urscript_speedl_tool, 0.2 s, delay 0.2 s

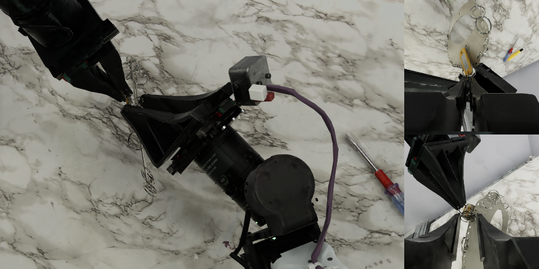R -66 571 274, -71 -19 68, 54 48 70, 24. L -95 551 290, 34 94 1, 78 -29 55, 2. Camera 755, 0 92 38, 100 0 0

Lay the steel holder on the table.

speedl(in_tool([-0.001, -0.006, 0.000, -0.08, -0.10, -0.47]), a=5) # right
rq_move(213) # right
speedl(in_tool([-0.001, -0.001, -0.001, 0.00, 0.00, 0.00]), a=5) # left
rq_move(255) # left
